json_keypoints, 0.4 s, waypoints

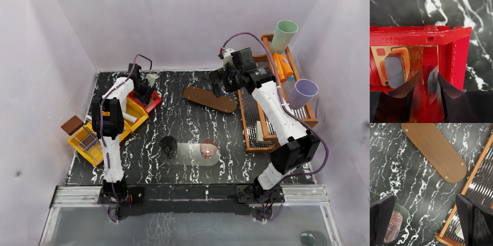R 386 -149 278, 63 30 -71, 43 -90 0, 89. L 492 231 46, 34 -29 -90, -63 -78 1, 16. Camera -176 2 947, 50 2 -86, 0 -100 -2
{"right": {"points": [309.6, -184.6, 363.0, 362.5, -99.2, 277.5, 409.2, -198.2, 277.5]}, "left": {"points": [451.3, 265.2, 154.0, 480.2, 216.5, 46.6, 503.0, 244.8, 46.1]}}

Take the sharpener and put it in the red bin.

{"right": {"points": [309.6, -184.6, 363.0, 362.5, -99.3, 277.6, 409.1, -198.1, 277.5]}, "left": {"points": [449.4, 265.4, 164.4, 486.4, 222.8, 58.0, 499.0, 238.4, 58.0]}}
